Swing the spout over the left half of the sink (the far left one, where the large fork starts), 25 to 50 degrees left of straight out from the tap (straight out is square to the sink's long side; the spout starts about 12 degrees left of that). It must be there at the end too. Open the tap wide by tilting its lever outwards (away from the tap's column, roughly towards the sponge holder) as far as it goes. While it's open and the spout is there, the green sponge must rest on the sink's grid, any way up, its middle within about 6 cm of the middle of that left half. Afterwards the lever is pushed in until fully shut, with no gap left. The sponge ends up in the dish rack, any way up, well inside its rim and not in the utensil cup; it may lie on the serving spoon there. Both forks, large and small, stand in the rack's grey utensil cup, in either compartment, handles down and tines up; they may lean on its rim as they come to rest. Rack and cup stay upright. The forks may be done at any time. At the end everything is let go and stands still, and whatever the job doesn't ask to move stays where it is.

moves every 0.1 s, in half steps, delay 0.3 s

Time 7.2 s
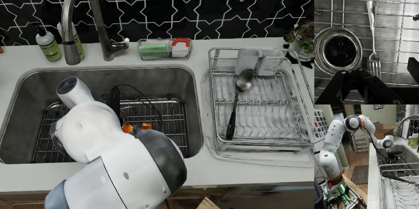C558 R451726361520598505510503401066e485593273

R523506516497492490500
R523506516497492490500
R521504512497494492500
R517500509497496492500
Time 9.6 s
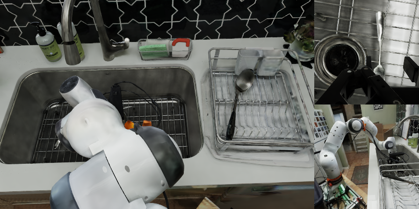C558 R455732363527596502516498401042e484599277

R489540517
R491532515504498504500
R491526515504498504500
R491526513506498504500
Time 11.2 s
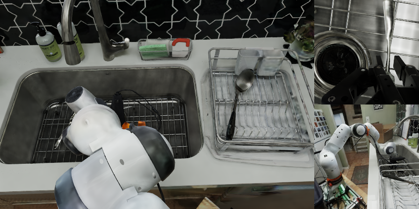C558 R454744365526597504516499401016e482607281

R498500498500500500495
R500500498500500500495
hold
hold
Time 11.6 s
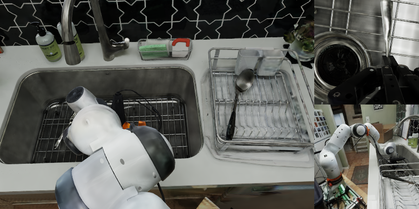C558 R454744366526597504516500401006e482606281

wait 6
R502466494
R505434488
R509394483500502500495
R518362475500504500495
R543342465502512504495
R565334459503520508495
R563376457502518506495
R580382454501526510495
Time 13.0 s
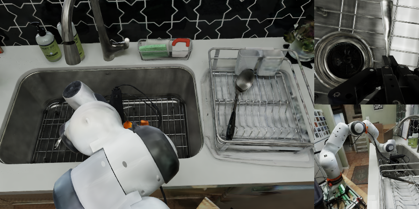C558 R454731367523597507515503401006e485599277

R586384450503532516495
R594372453506538521495
R599358457510542525495
R597348463512542527495
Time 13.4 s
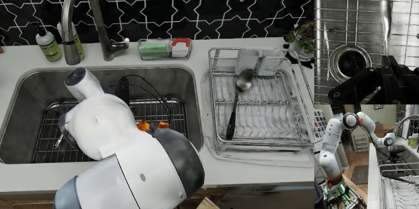C558 R463713365520598508504508400006e494585268

R593348465514542527495
R588350473514542527495
R584354478514542527495
R579356486514542529495
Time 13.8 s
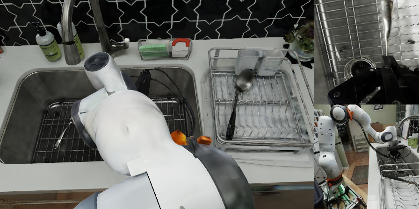C558 R477693364511599512482514403006e505574257

R577358490512542529495
R577358494512542527495
R577360496510540527495
R582364498510542529495
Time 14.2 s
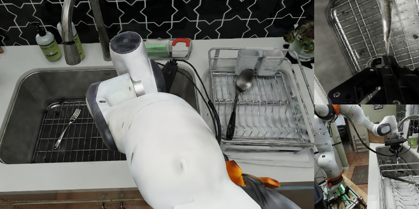C558 R491669366501598522457520412006e515567243

R588368503508542529495
R600376507510542529495
R605384514510542529495
R597406513508538527495
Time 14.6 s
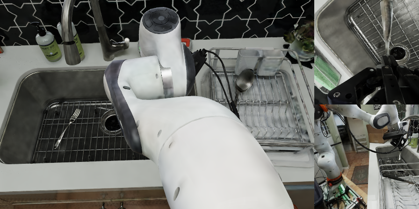C558 R503652369496595530439521424006e521565234

R587426511506532525495
R577442510504528522495
R554458506501520518495
R557464510503518516495
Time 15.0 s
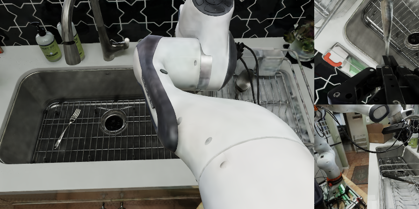C558 R520637372492592539422518440006e525564229

R563464513505520516495
R577462516507522519495
R565468515505518514495
R569470519507518515495
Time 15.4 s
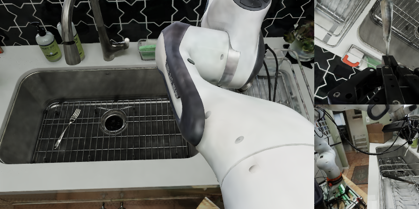C558 R532632374490590543414513452006e527564227

R570472523509520515495
R580472528509522517495
R568478527507518513495
R572478529507518513495
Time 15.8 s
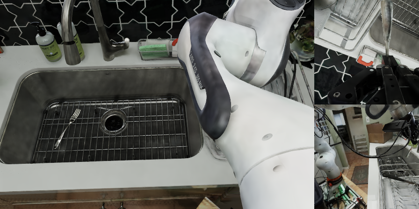C558 R541629375489588547409510460006e528564227

R570478531507516513495
R568480531507516513495
R564480531507514511495
R552482528508510507495
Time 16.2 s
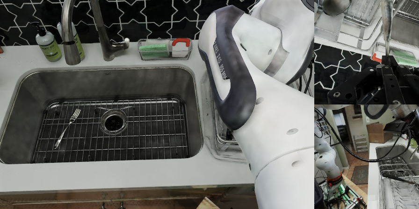C558 R552627377489585551404505471006e529564229

R542484525506506504495
R532484522506504504495
R528484522506502504495
R527484520506502504495
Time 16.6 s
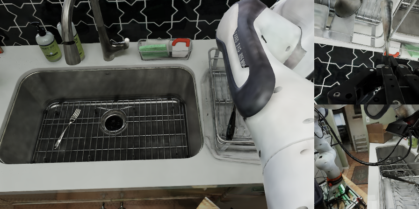C558 R561625379489583554402501480006e529564231

R525486518
R525486518504500502495
R525486518
R521488518504498500495
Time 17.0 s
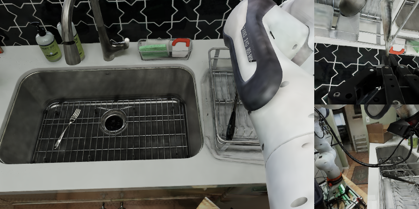C558 R565624380490582556401499484006e529565233

R515488515
R509490513
R505488512
R505488512
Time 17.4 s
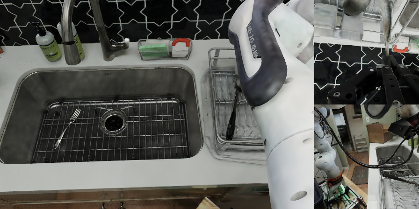C558 R567624381490582557401498485006e529565233

R505488512
R505492510
R504496506
hold
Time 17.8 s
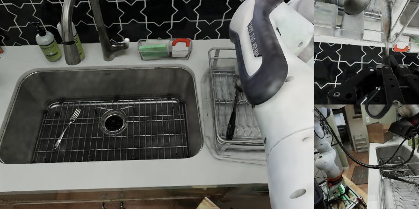C558 R567623382490581557401499484006e529565234

hold
R498500496
R496500494
R496500494
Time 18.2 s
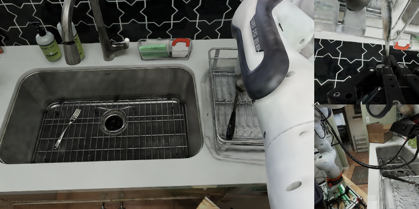C558 R568623383490581558401500483006e529565235

R498500496
R498500496
hold
hold
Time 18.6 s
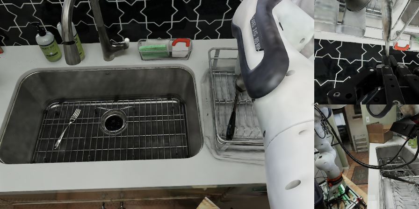C558 R568623383489581557401499483006e529565236

hold
R510500527508500503495
R522500554516500505495
R528502558516500503495
R538508577520502500495
R543510591522504498495
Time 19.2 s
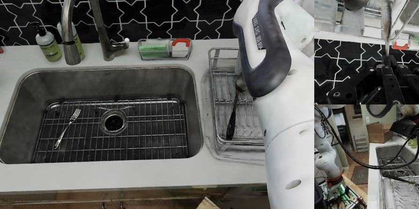C558 R567622384486579560402496482006e529565237

R548510604526506498495
R546510584518506495495
R548512586518506495495
R549510590520506496495
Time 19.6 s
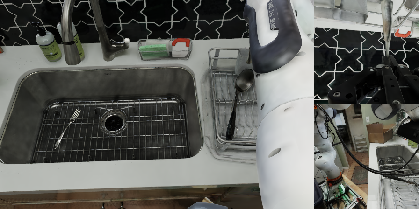C558 R571622394482571568402494480006e528567245

R553508598526506498495
R548536582522506498495
R543564563516506497495
R534584535508506495495
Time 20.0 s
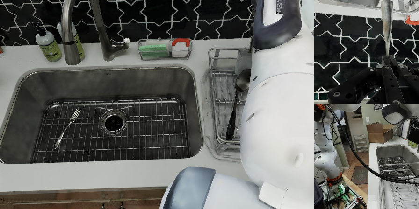C558 R576623405481563575402495480006e527571255

R525588512504508494495
R518582497502508494495
R513578487500506496495
R509558485500506496495
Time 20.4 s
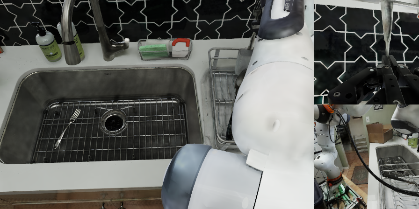C558 R580633411481558579402496479006e528576263

R509554481500506496495
R509550481500506496495
R507550481500506496495
R507546482498506498495
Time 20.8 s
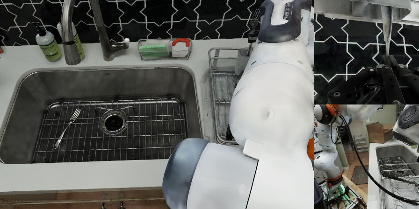C558 R581642411481558580402496479006e529577266

R507542482498508498495
R507538484498508496495
R507536484498506496495
R507534484498506496495
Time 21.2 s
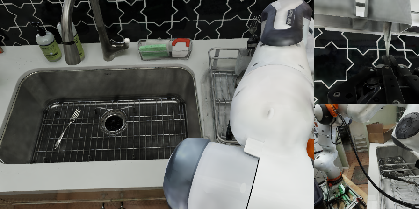C558 R581647409481557580402496479006e529577266

R507534484496506496495
R507536484496506496495
R507530486496506498495
R507526488498508498495
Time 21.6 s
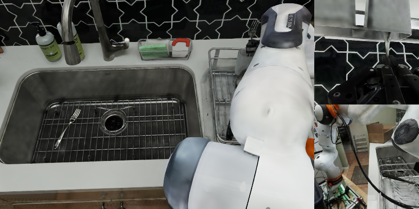C558 R581650408481557580402496479006e529578266

R507520490498508498495
R507518490498506496495
R507516488498506496495
R507516488496506496533
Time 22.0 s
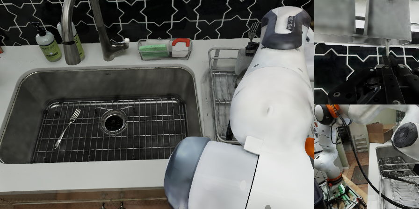C558 R581651408481557580402496480006e529578267

R505514490498506498533
R501508492498504498531
R498502494500502500522
R498498494500500500514
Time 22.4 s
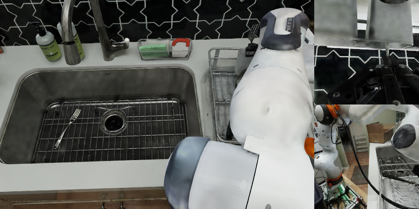C558 R582653408483558580402497482016e529578267

R498496496500500500506
R498494496
R498494496
R496496498
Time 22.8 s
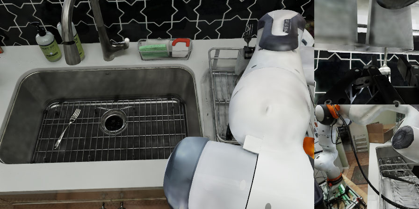C558 R582654407485558580402498483038e529578267

hold
hold
hold
hold
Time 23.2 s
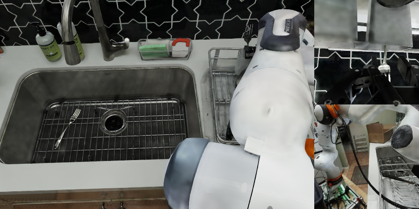C558 R582653407484558580402497483038e529577266

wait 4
R505474480
R509446459
R497418430498500502500
R481398406496502506500
R448428414493506508500
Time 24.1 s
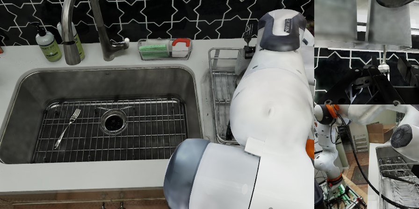C558 R583650405485559580402500482038e529575262

R419464428489506509500
R400504444487508509500
R421520462487506509500
R424528470487508507500
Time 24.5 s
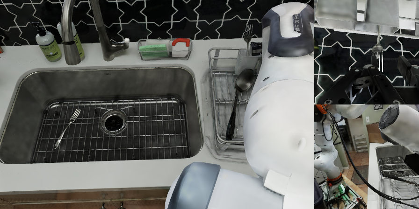C558 R579638396486560579402500483038e528570252

R426528472487508507500
R420526470485510507500
R434518475489508507500
R432518475489508509500
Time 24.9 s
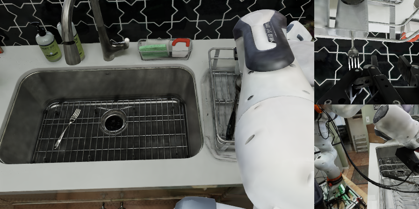C558 R566642392486564576401497484038e526567244

R430520473489510509500
R424526470487510509500
R438522475489510507500
R436524477489510507500
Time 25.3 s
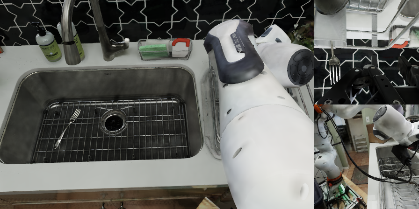C558 R554645389487568572401495487038e525566241

R434526477487510507500
R424532476487512507500
R439526479489510507500
R437530479489510507500
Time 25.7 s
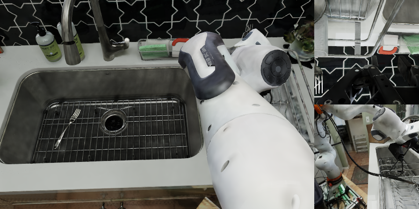C558 R541648386488572569401494489038e524565238

R437532479487512507500
R429536479485512509500
R445532482489512507500
R445534484489512507500
